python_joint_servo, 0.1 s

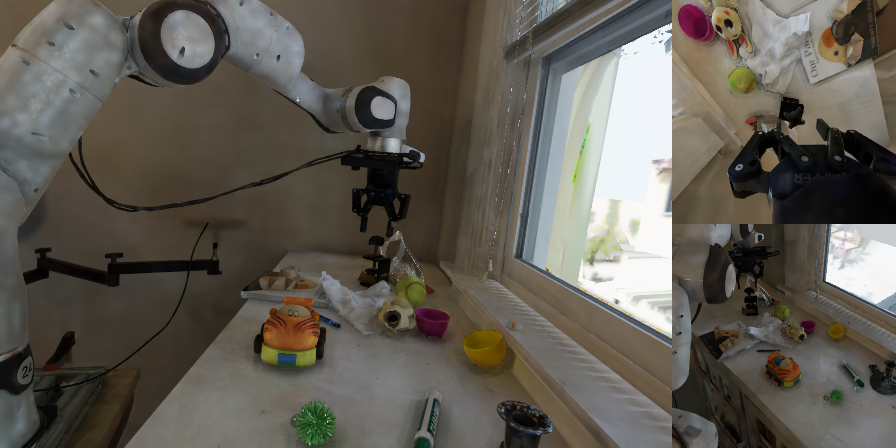R joints 17 29 9 -77 -5 105 -18, 641 280 130, -2 -1 -100, -71 71 1, 65. Camera 329 -562 266, 24 96 -14, 97 -23 8
arm.servo_j([0.290, 0.500, 0.163, -1.338, -0.081, 1.830, -0.320])
arm.gripper.move(0.065)

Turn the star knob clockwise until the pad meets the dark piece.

arm.servo_j([0.212, 0.475, 0.255, -1.361, -0.118, 1.840, -0.960])
